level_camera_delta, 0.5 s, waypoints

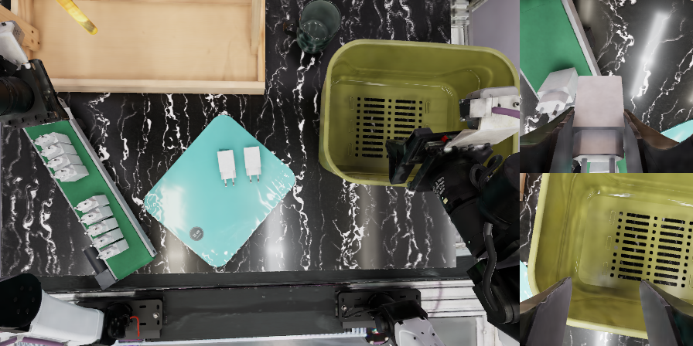R 253 459 55, -8 62 78, 99 0 10, 57. L -371 582 118, -12 96 26, 97 6 23, 36. Camera 741, 4 100 1, 100 -4 0

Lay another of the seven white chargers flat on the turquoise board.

R500500500500500500499 L568504523539504516489
